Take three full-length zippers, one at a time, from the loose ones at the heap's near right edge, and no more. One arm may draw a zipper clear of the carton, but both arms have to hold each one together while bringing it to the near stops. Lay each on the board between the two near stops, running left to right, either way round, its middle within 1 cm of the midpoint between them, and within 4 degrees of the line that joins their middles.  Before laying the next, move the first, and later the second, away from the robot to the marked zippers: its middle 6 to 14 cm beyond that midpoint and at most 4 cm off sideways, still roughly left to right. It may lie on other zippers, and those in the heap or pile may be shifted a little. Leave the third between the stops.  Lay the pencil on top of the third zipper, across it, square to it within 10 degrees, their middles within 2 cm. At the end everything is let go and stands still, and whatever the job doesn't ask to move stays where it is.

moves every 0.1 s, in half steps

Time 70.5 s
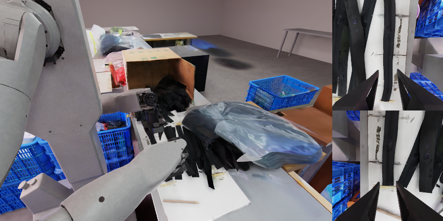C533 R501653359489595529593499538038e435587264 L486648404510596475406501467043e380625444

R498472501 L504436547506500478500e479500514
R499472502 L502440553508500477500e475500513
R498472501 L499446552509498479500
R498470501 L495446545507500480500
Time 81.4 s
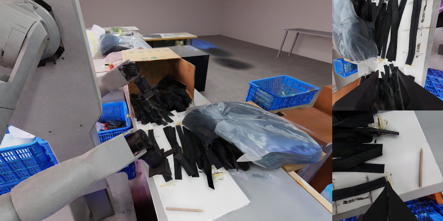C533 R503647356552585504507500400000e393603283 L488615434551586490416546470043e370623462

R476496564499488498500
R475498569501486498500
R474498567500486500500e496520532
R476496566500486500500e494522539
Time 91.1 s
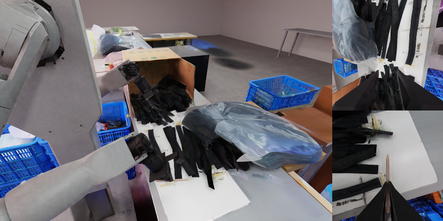C533 R505648350552586503505500400007e394600278 L488615434551586490416546470043e370623462

R488492547499490498494
R482494557499490498494
R471496578502486499494
R483494552502490499494
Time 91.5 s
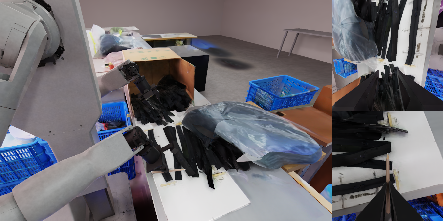C533 R500647362552585507513500401007e395603282 L488615434551586490416546470043e370623462

R486494549499490498493e494520533
R482494557499488498494e492524539
R471496576502486501494
R480496555502490501494
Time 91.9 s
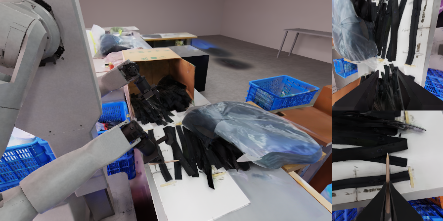C533 R496648372551586510519500402007e394606287 L488615434551586490416546470043e370623462

R489492551499490498494
R484494556497488497494e489522544
R474498571502488499493
R478500556502492501494
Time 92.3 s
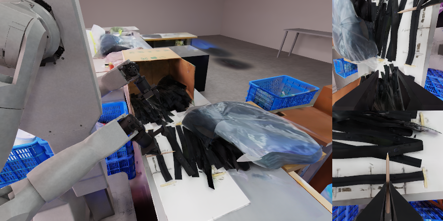C533 R491647384551585514527500404007e392610295 L488615434551586490416546470043e370623462

R488506539500494500494
R494508533
R490510534e480514543
R491508529e473512545
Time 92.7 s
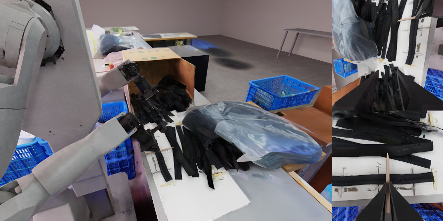C533 R490649389552585514528499404007e392612300 L488615434551586490416546470043e370623462

R488506526501498502493
R489506520
R493506514
R495506514e475504530
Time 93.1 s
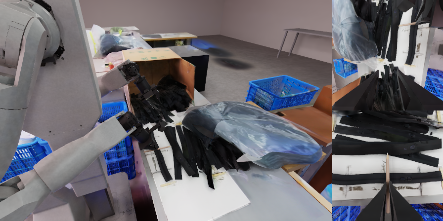C533 R488650394551585515529499404007e389614305 L488615434551586490416546470043e370623462

R495504514500498500493e471504537
R490504517
R490506511
R499504502
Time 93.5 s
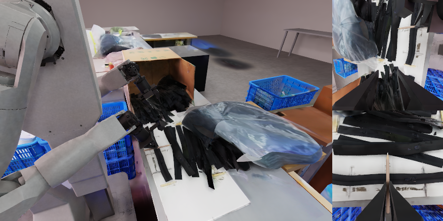C533 R487651396551585516529500404007e385614310 L488615434551586490416546470043e370623462

Re490500511
Re488500509
R497500503
hold
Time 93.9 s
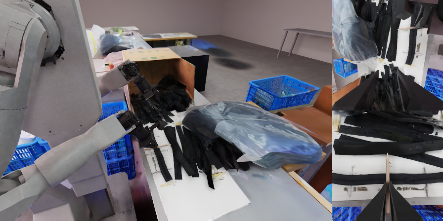C533 R487651397550585516530500404007e384615311 L488615434551586490416546470043e370623462

hold
hold
hold
hold
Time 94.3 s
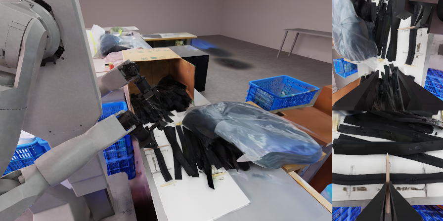C533 R487651397551585516530500405007e384614311 L488615434551586490416546470043e370623462

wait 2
R500506500
R502512499
R504516499
R506516498
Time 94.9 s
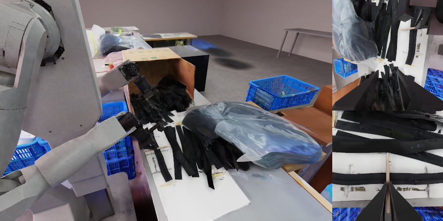C533 R487653396549585516531500405007e384614311 L488615434551586490416546470043e370623462

R506514500e489500513
R506514500e486500516
R502508501
R497506505
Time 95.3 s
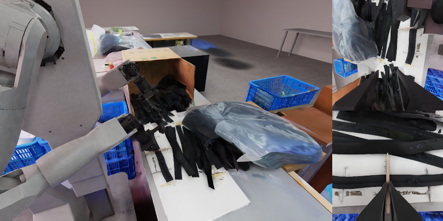C533 R489655396551585515530499405007e383615312 L488615434551586490416546470043e370623462

hold
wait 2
R499500502500500500514
R499498502500498500513
R501496502500500500512
